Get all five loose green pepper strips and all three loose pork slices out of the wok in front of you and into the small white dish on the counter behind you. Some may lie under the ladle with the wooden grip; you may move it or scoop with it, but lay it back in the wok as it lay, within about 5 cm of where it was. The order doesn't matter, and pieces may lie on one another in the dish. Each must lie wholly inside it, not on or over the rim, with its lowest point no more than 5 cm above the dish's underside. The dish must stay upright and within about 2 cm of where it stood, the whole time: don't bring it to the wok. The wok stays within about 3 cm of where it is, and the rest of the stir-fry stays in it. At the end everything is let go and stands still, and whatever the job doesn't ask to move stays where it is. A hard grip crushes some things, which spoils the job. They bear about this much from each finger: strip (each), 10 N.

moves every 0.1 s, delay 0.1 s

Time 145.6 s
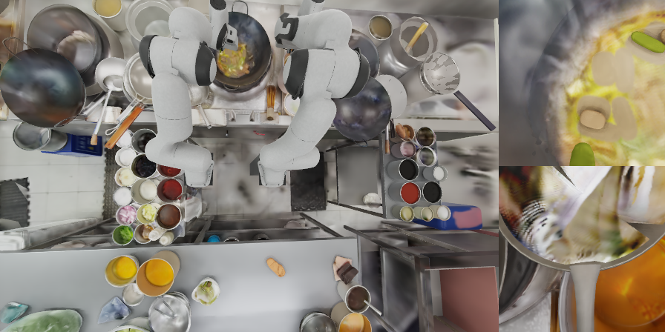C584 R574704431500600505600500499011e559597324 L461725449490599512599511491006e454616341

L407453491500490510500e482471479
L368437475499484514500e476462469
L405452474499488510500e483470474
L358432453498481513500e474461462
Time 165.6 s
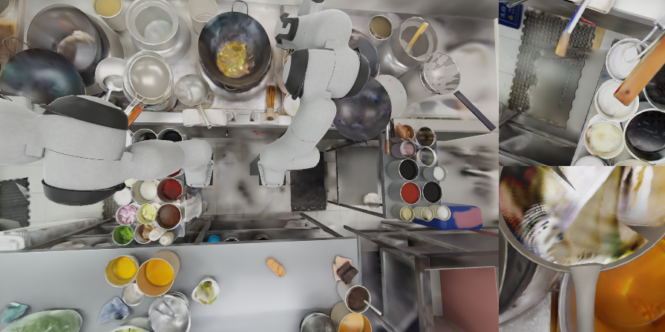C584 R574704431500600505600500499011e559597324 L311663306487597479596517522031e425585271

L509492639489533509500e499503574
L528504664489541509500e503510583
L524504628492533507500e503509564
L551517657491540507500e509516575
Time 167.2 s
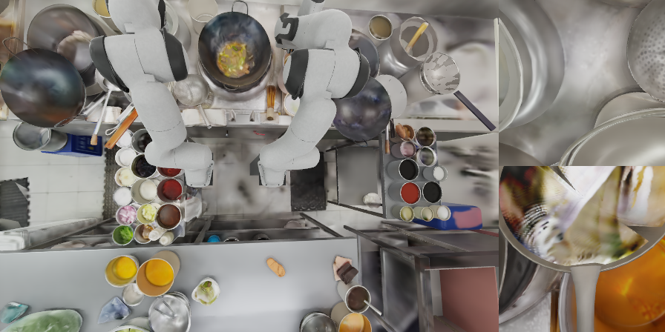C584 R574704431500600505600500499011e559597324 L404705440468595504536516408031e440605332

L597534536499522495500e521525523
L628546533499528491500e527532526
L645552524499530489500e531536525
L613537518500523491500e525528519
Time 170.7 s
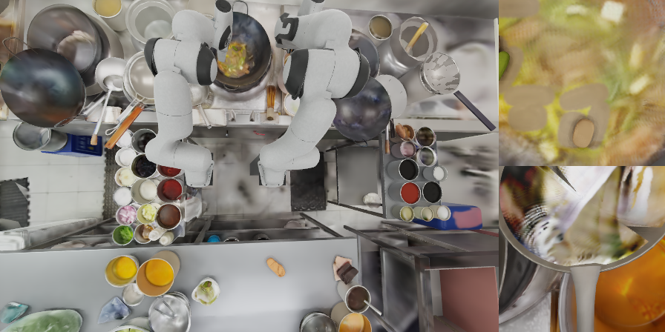C584 R574704431500600505600500499011e559597324 L477735450493599510489509401031e456625346

L495540505
L496540510
L498535513503501499500
L499531514504501499500
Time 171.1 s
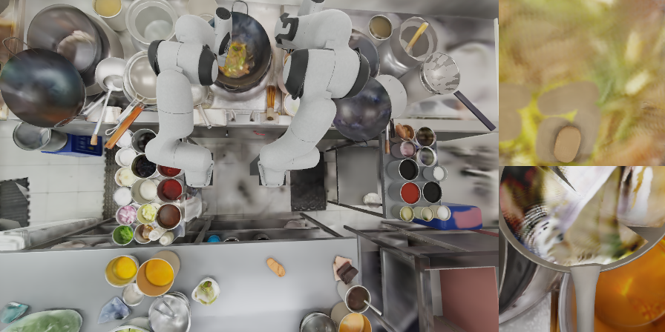C584 R574704431500600505600500499011e559597324 L476744448492599508489507401031e456629348

L499528514504501499500
L498525514504501499500
L498522513503501499500
L498520513503501499500
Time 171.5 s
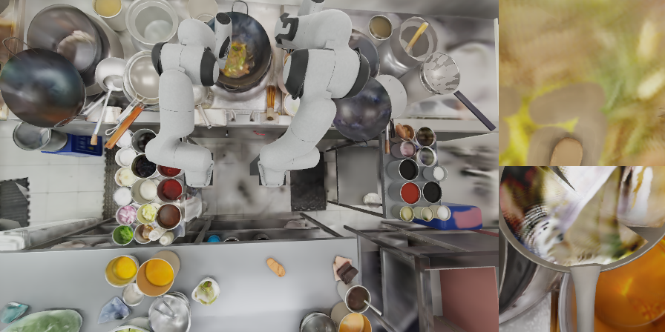C584 R574704431500600505600500499011e559597324 L476750449492599508489507401031e456633350

L498519512503501499500
L498519512503501499500
L498519511503501499500
L498516511504501499500
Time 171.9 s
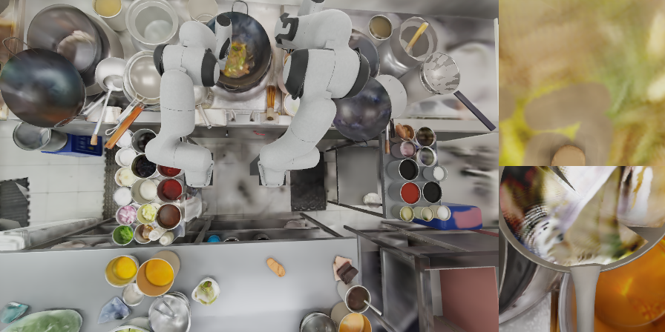C584 R574704431500600505600500499011e559597324 L476753449492599508489507401031e456635351

L498513511504501499500
L498511510504501499500
L498509510503501499500
L499508509503501499500
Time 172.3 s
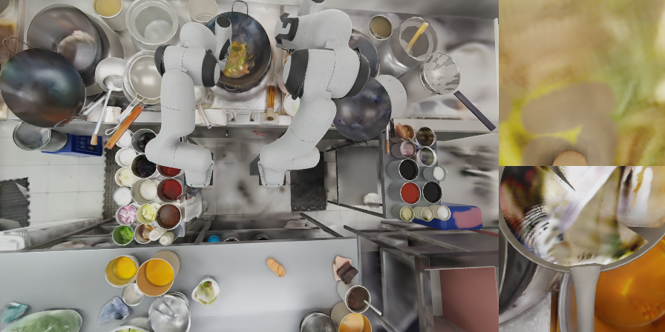C584 R574704431500600505600500499011e559597324 L475754450492599508489507401031e456637351

L499509509503501499500
L498509508
L498507505
L498504503
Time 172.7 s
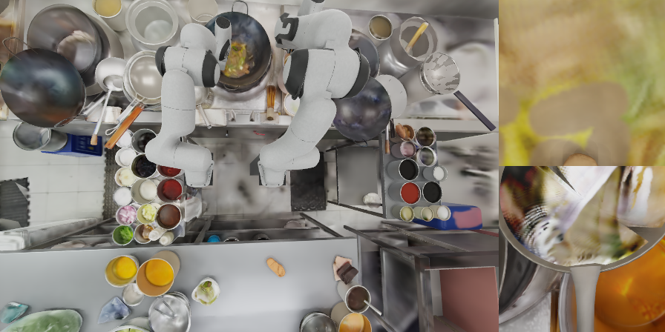C584 R574704431500600505600500499011e559597324 L475756452493599510490510401031e456638352

hold
L500500500500500500500
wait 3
L500500500500501500481
L500499500500501500481
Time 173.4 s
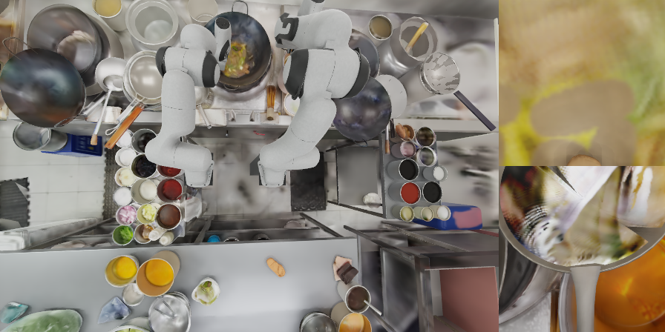C584 R574704431500600505600500499011e559597324 L475756452493599511490510401021e456639352

L501482498500501500493
L502465496
L502449495
L502437492
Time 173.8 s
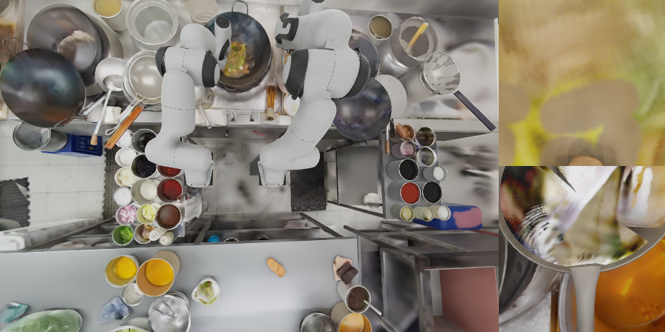C584 R574704431500600505600500499011e559597324 L476752454494599513490512401016e456636351

L502432486
L502431481496501501500
L501449479496501501500
L500468478496501500500
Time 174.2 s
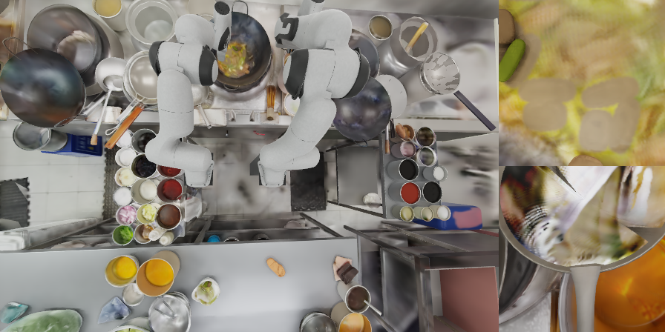C584 R574704431500600505600500499011e559597324 L476735456493599515489514402016e455629348

L500484479496501500500
L500494480495501500500
L500496482495501500500
L501495484496501500500
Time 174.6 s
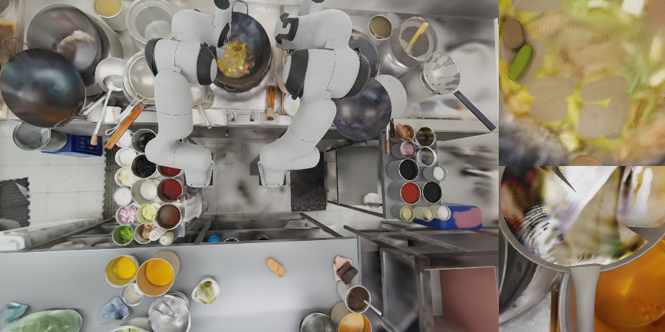C584 R574704431500600505600500499011e559597324 L476733454493599513489513401015e455625346

L501493486497501500500
L500492490
L499494494
L499497497
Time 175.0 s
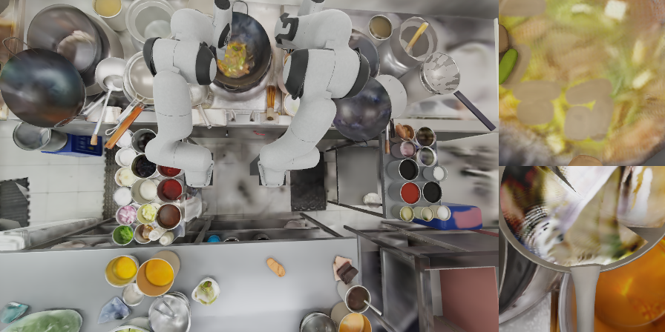C584 R574704431500600505600500499011e559597324 L476731451493599511488510401015e455622345

hold
L500503501
L501503502
L501502503
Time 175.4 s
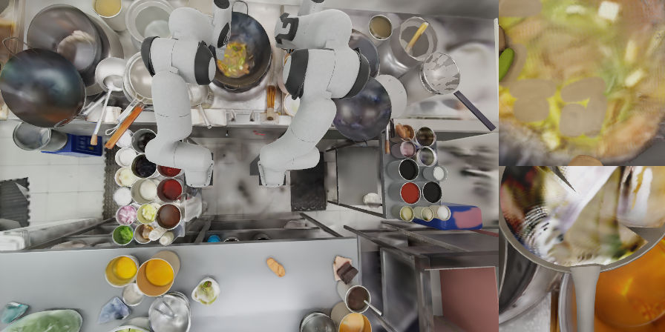C584 R574704431500600505600500499011e559597324 L476730450493599510488510401015e454621344

L501502503
L501502503
L501502504
L501502504
L501502504
L492499505501498501500e498501501
L465489507501493503500e493495498
L424473509502486507500e486485492
L374452506503477512500e477473484
L394455501502480511500e481473484
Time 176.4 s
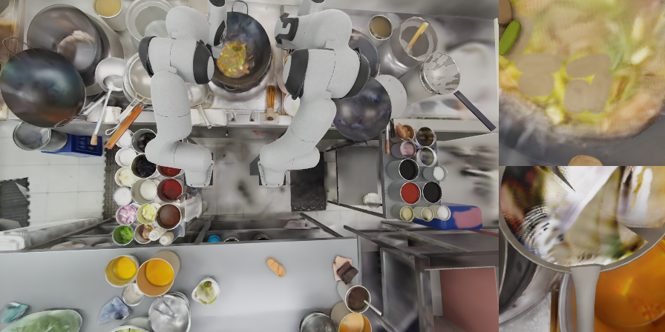C584 R574704431500600505600500499011e559597324 L460727453487599511496511401015e451619343

L366437486502473513500e475462474
L411453481501480509500e485469477
L374435463502471512500e479460467
L409451466501478509500e486468472
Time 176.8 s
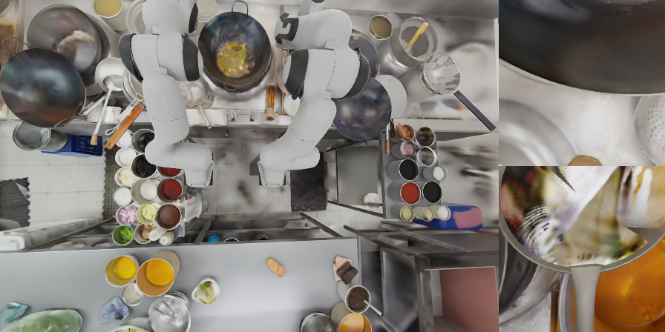C584 R574704431500600505600500499011e559597324 L424712452476597509517514402015e444613339

L363430441502467512500e477458459
L401447449502475509500e484467466
L361427416503464510500e477458451
L403446431502472507500e484467460
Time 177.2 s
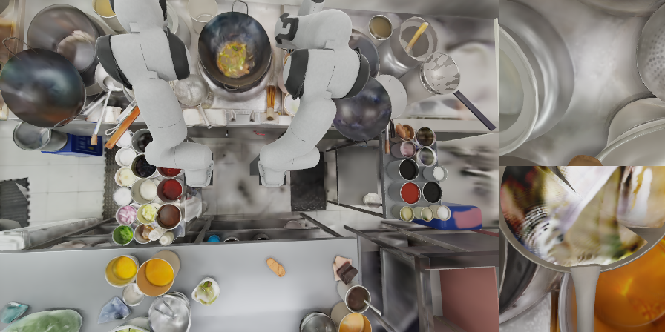C584 R574704431500600505600500499011e559597324 L386695440466594503542518411015e437604331

L370430391503461508500e478460444
L412449414502470505500e485469455
L388439371504459505500e481464438
L427457401503470503500e488473450
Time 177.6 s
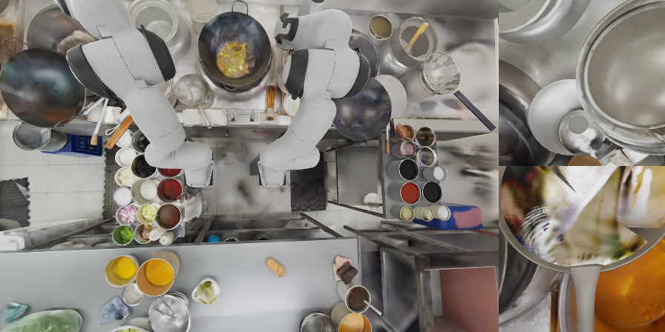C584 R574704431500600505600500499011e559597324 L349677413461592493568523430015e431596319

L410452356504459502500e485470433
L444468392504470501500e491477447
L435468349505459499500e489476430
L462480390504470498500e494482445
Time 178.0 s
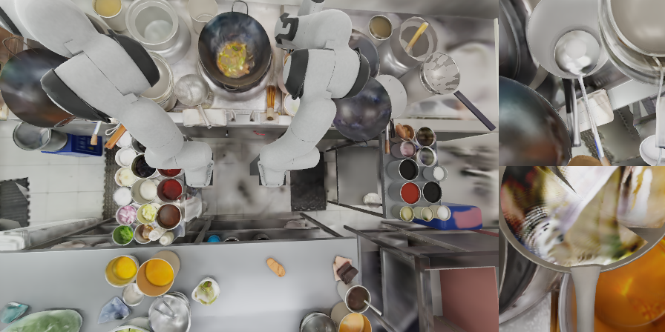C584 R574704431500600505600500499011e559597324 L323665377464592483587526459015e426590305

L460484352506462496500e494482430
L479490394505472497500e498487445
L482497362506465495500e499488432
L493505346507460492500e503491423
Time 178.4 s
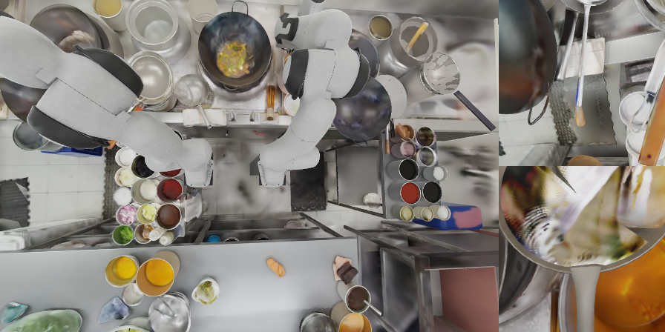C584 R574704431500600505600500499011e559597324 L310661338476594477597522490015e424586290

L501507381505469494500e503494437
L511517378507468492500e504497431
L521525391508469490500e505500431
L525528406507472490500e505503437
